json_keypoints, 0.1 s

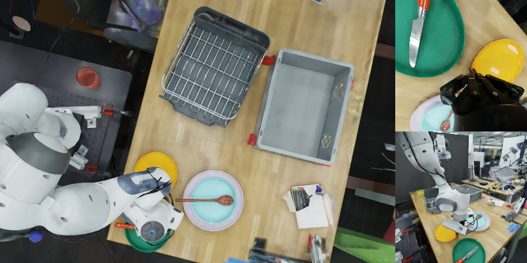R 428 -150 16, -8 15 -99, -50 85 17, 7. Camera 523 59 1207, -1 6 -100, 97 24 0
{"arm": {"points": [438.1, -167.4, 134.8, 434.8, -161.2, 14.2, 421.6, -138.6, 18.7]}}

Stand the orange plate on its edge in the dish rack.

{"arm": {"points": [434.8, -165.2, 149.3, 429.9, -156.2, 29.3, 419.8, -139.2, 32.7]}}
